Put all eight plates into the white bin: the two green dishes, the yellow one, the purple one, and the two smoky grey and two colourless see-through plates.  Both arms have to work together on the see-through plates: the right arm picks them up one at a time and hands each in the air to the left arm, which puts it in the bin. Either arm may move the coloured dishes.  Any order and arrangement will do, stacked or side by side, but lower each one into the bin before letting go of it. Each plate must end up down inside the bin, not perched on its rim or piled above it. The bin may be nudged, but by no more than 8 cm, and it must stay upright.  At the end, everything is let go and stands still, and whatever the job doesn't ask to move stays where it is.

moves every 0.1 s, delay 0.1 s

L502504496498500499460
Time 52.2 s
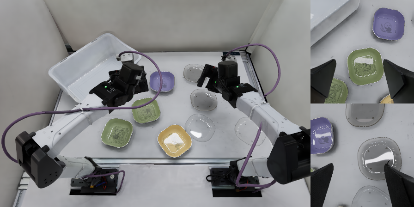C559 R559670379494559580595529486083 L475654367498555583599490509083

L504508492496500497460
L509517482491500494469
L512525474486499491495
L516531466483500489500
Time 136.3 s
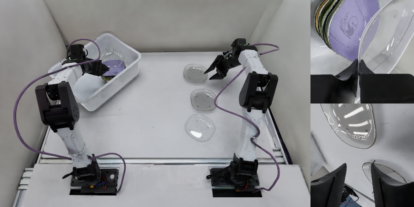C559 R570696411449580530568559457038 L432683415520573565527432568004

R511509499
R509509500 L502498500
R509511500 L502499499
R510511501499501501500 L502498499
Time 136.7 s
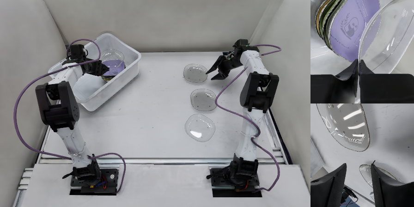C559 R572697412449580531568559456038 L432683415519573565527432568004

R510509500 L501499499
R508507499
R505506499
R502505498
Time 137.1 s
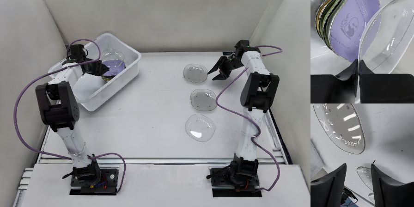C559 R575698413450580532567559456038 L432683415519573565527432568004

R501505498
R501505498
R502505498
R502505498
R502503498
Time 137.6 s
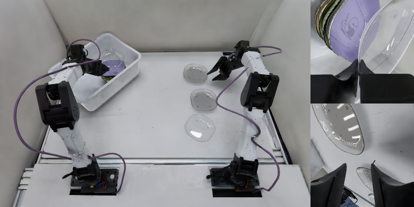C559 R575699413449580531567560456038 L432683415519573565527432568004

R502500498
R500499499
hold
hold
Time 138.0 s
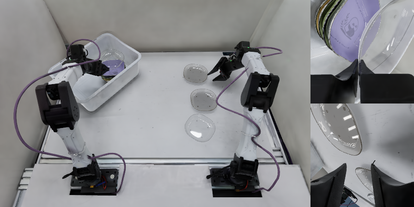C559 R575700412449580531567560456038 L432683415519573565527432568004

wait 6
R494505503501500500500 L501503499496498500497
R488510507503500501500 L501507498491497500497
R485515509 L501512497489496500497
R485519509 L500514500489496500497
R484517509 L501518501491497500497
R486518509 L502520501491498500497
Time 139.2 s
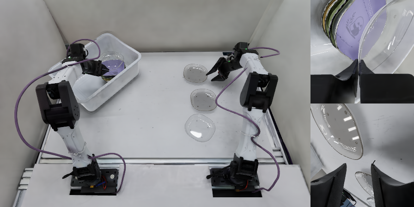C559 R573702414449579533567561458038 L432685413518578560524437574004

R489520506 L502517502493498500497
R492520505 L501512503494498500497
R493517504 L501508504496498501497
R493515504 L501505505497499501497
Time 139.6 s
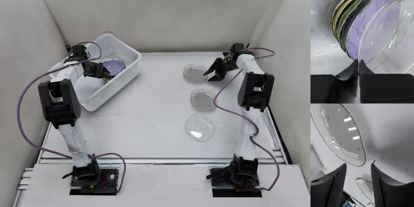C559 R571705416448579533567562459038 L432689412518581555523442578004

R492515505 L501504505
R492514504 L502504505
R494513503 L502504505
R496510503 L502504505
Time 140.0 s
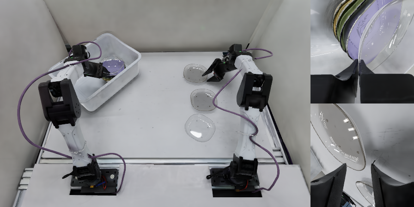C559 R569707417448579533567562458038 L432690412518582554523443579004

R497508503 L502504505
R498507503 L502504504
R498507503 L501503501
R498507502
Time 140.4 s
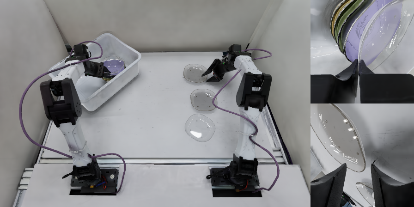C559 R569708417448579533566562458038 L433691413518583554523444579004

R498505501
R499503500 L499498501
R500503499
R501503498
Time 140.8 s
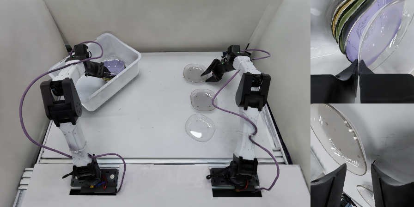C559 R568708418448578534566562458038 L433691413517583553523444580004

R502503498
R502502498
hold
hold
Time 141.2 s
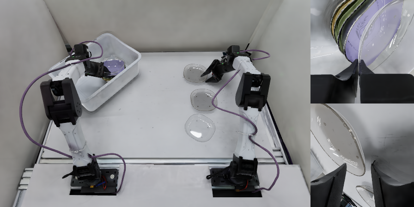C559 R568709417448579533566562457038 L432691414517583553523444580004

R501500499500500500462 L499500500500500500514
R501500499500500500462 L499500500500500500514
R501499499500500500476 L499495499500500500513
L499490497
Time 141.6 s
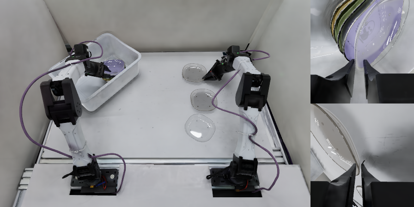C559 R568709417448578533565562457004 L432690414517583554523444579016

L498483492
L497476488
R498490498 L501464480501504500500
R495480497 L506450473504508499500
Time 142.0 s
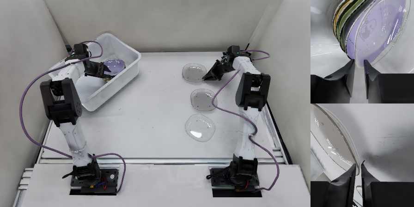C559 R568709417448578533565562457004 L433690412518584551523446581017

R484467491500503499497 L520437464507515499500
R472454486499504499497 L531432458508521498500
R462448482500505499497 L537445456506523498500
R457446486502505500497 L540463456503523498500
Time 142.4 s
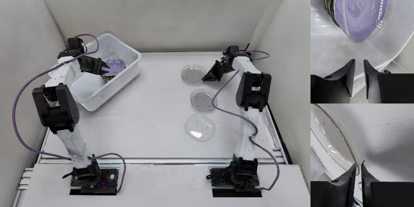C559 R565707414450580531565559453004 L436673406523580555530440574017

R457449488504506501497 L543478457500523498500
R460451492506508502497 L543484457499522498500
R462453494507509502497 L541485456500521498500
R461452495507509503497 L540483455501521497500
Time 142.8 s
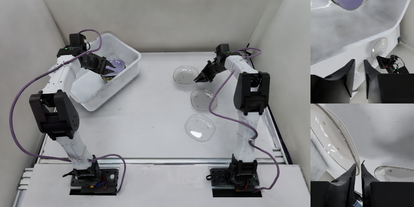C559 R552700406453583529565555449004 L447665397534578552543438566017

R459451496508509503497 L540482455501521497500
R459451495508509503497 L540482457502521497500
R459453494508509504497 L534487461501519497500
R459453493508509504497 L528491465500516498500
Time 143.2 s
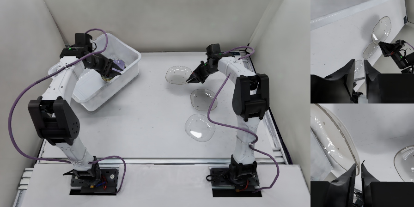C559 R540694401456584532563554445004 L459659388544576548552435556017

R459454493508509504497 L517495473499511498500
R459454492508509504497 L509499479499508499500
R459454492508509505497 L506500483499506499500
R459454491508510505497 L504500485499505499500
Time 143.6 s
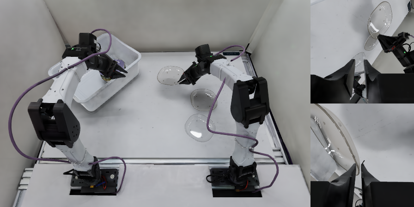C559 R527688395458584535561554442004 L463657384548576544556435551017

R460455491508510505497 L504499486499504499500
R460455490509510505497 L504499486499504498500
R460455490509510506497 L504499488500503499500
R460455489508510506497 L503499491
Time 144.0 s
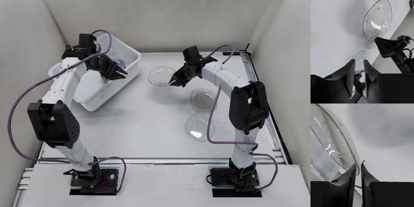C559 R515682389461584538558555440004 L464657382549576542557435551017

R460455490508511507497 L502499496
R463456491508511507497
R472458496508509507497 L500502502
R477457499509509507497 L500502502
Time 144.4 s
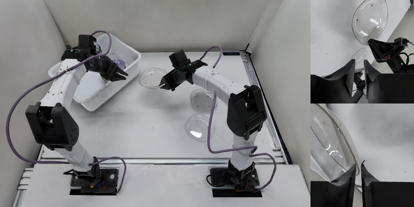C559 R503679382463583541555555437004 L464656380550575542557434549017

R481456502509508507497 L500502502
R481455502509507507497 L500502502
R483454503509506507497 L500502502
R482453502509505507497 L500502502
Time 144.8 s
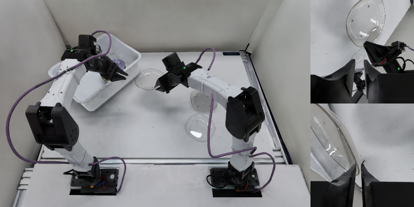C559 R499678380466583544552556435004 L465656380550575542557434549017

R487456504508504507497 L500502502
R489458504508504507497 L499502502
R490459504508504507497 L499502502
R488459503508504507497 L499502502
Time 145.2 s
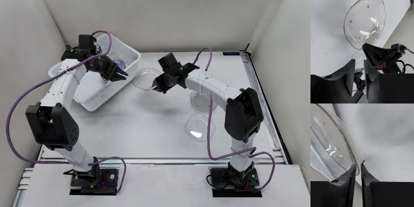C559 R496676379466582546550557435004 L465656380550575542557434549017

R486458501508503507497 L499502502
R486457502508503507497 L499502502
R489458504508503507497 L499502502
R492460506508502507497 L499502502
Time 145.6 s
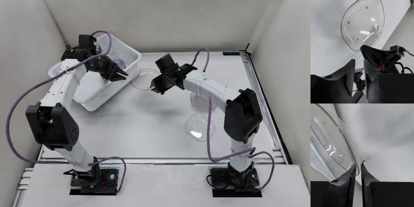C559 R493675377467582547549557434004 L465656380550575542557434549017

R494462507507502507497 L499502501
R495462507507502507497 L499501501
R495463506507502507497
R495463507507502507497
R495465506507501507497
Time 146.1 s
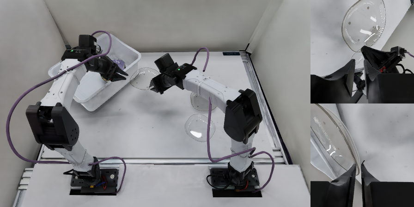C559 R493674377467581548548558434004 L465657380550576542557434549017

R496472504506501505497
R498485502503501503497
R498497502
R498506501
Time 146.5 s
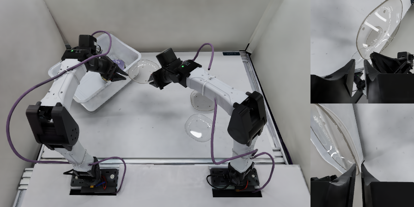C559 R492664379463576553544565438004 L465657380550576542557434549017

R498507501
R498507501
R498507501
R498507501
R499507501
R499507501
R499507501
R499507501
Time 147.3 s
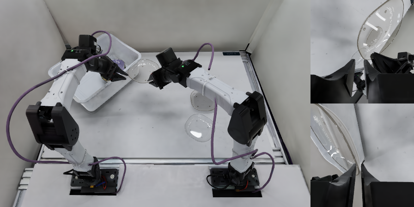C559 R492664379463576553543565438004 L465657380550576542557434549017

R500507500
R500504500
hold
hold
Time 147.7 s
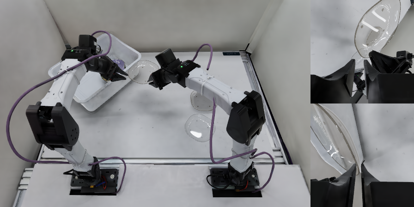C559 R492666379463577553544564437004 L465657380550576542557434549017

hold
L504508503499499497527
L508515505498498494527
L511521507498498494519
L514519508499498494500
